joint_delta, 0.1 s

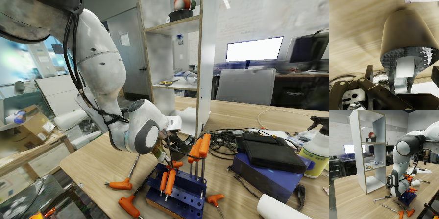R joints 20 52 -21 -126 6 206 28, 616 -65 51, 50 -23 -84, 40 92 -1, 83. Camera 203 -278 479, 73 53 -42, 55 -83 -8

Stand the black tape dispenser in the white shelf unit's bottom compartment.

R491514505515497504503461
